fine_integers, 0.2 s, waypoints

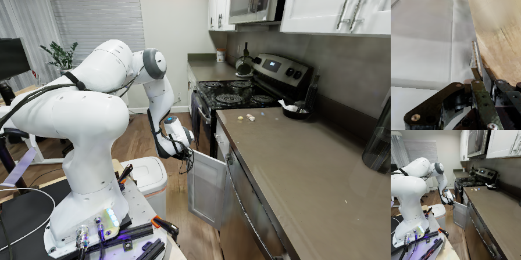R 522 308 -260, 34 13 -93, -38 92 -1, 9. Camera -24 -484 458, 54 69 -47, 79 -62 0
52192,30750,-25975,-5460,27204,850,943

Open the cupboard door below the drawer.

46701,27839,-26016,-9073,27501,1119,0
